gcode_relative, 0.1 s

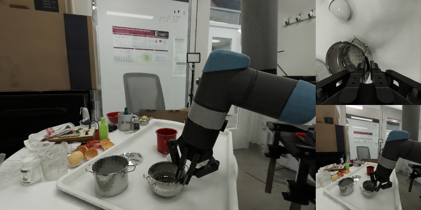R 372 132 63, 28 -4 -96, -96 10 -28, 9. Camera 296 481 309, 38 -91 -18, -92 -39 0

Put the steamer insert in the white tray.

G91 G1 X0.0 Y-0.2 Z-1.4 A0.0 B0.0 C0.0 S0.0
